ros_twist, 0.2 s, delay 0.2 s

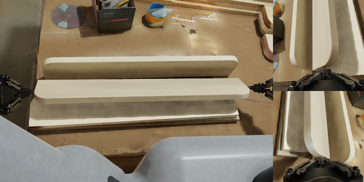R 345 -266 85, 45 49 -74, 85 1 53, 0. L 329 362 85, 49 -44 -75, -84 -1 -54, 0. Camera -15 205 741, 46 -16 -87, -7 -99 15

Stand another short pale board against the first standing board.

right_twist: {linear: {x: 0.030, y: -0.009, z: -0.012}, angular: {x: 0.00, y: 0.36, z: -0.01}}
right_gripper: {position: 0.000}
left_twist: {linear: {x: 0.018, y: -0.007, z: -0.015}, angular: {x: 0.00, y: 0.37, z: -0.03}}
left_gripper: {position: 0.000}
